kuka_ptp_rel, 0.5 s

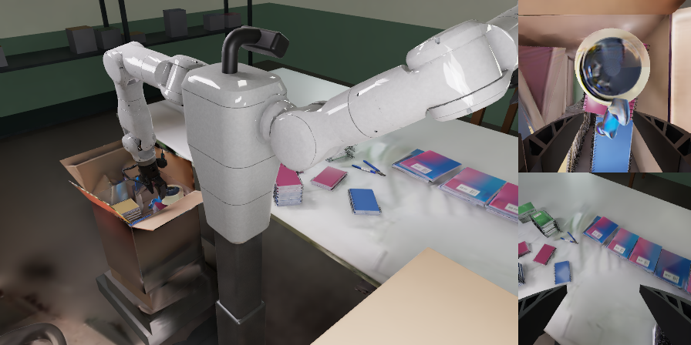R joints 88 -37 -85 -86 88 47 50, 459 -369 449, 50 31 -81, 52 -85 0, 89. L joints 27 8 54 -82 -90 0 -12, 35 582 -101, 14 2 -99, 11 -99 0, 73. Camera -534 -645 779, 58 63 -52, 74 -68 0

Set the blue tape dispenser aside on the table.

R: GRIP(89.8)
L: PTP_REL {A1 0.53, A2 -4.22, A3 3.50, A4 2.30, A5 -4.33, A6 -3.59, A7 0.02}
L: GRIP(31.6)
